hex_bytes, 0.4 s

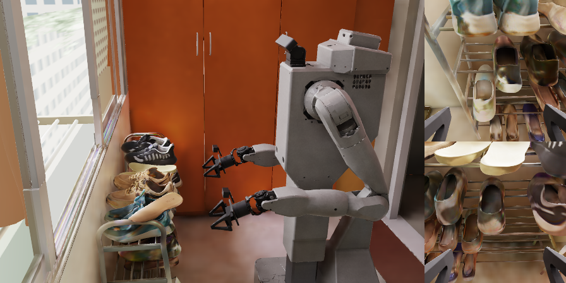R -33 848 1904, -92 38 -8, -9 0 100, 89. L 2 840 1419, -93 36 -8, -8 3 100, 89. Base. Camera 857, 0 34 94, 100 0 0

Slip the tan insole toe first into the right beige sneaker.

80080080080080080002A98A8697BB8F8865A64363800800800
